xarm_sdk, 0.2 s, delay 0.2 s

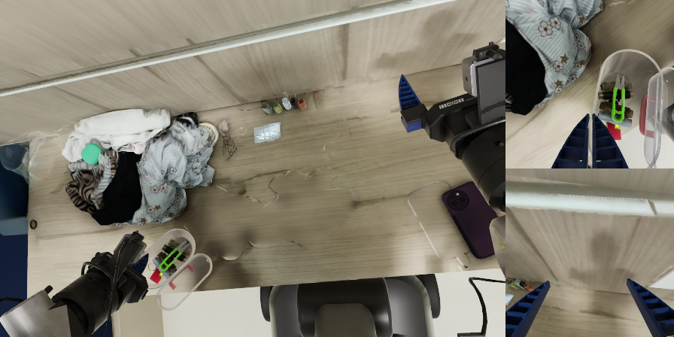R 444 -211 265, 83 14 -54, 17 -99 1, 102. L 191 394 121, 28 -6 -96, -61 -79 -13, 4. Camera 270 -37 863, 11 22 -97, -11 -97 -23
right.set_servo_cartesian([444.0, -211.2, 265.0, 179.4, -57.1, 10.3])
right.set_gripper_position(850)
left.set_servo_cartesian([190.8, 394.5, 121.2, -172.4, -14.6, -39.6])
left.set_gripper_position(31)

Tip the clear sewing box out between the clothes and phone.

left.set_servo_cartesian([200.0, 367.0, 126.6, -171.4, -9.9, -36.4])
left.set_gripper_position(0)
